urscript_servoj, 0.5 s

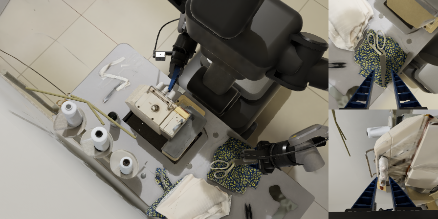R joints 49 -22 30 -111 -1 -39 -9, 200 -95 179, 94 33 0, 1 -2 -100, 29. L joints 40 75 9 -131 -105 -44 -59, 206 325 115, 29 -31 -90, -73 -68 0, 39. Camera 533 153 1410, -20 -17 -97, -64 77 0
servoj([0.8567, -0.3756, 0.5251, -1.9431, -0.0201, -0.6879, -0.1616]) # right
rq_move(181) # right
servoj([0.6981, 1.3119, 0.1574, -2.2802, -1.8272, -0.7729, -1.0329]) # left
rq_move(156) # left

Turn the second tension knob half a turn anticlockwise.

servoj([0.8667, -0.3772, 0.5069, -1.9429, -0.0340, -0.6997, -0.1566]) # right
rq_move(153) # left
